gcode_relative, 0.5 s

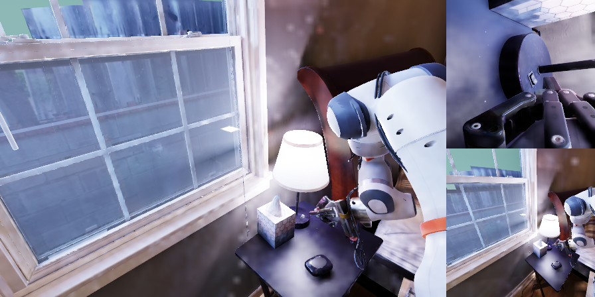R 432 -397 74, 87 15 -47, 50 -22 84, 0. Camera 110 353 728, 70 -60 -39, -68 -72 -9

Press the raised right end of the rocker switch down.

G91 G1 X1.0 Y-0.6 Z-0.7 A0.1 B0.0 C-0.5 S0.4
